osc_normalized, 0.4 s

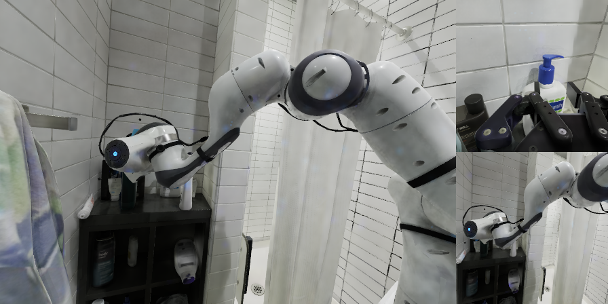R 726 338 460, 81 -55 -17, -56 -83 1, 46. Camera -23 520 583, 84 -54 -7, -53 -84 10

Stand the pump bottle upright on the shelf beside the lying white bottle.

[0.211, -0.134, -0.038, 0.000, 0.000, 0.000, -0.03]
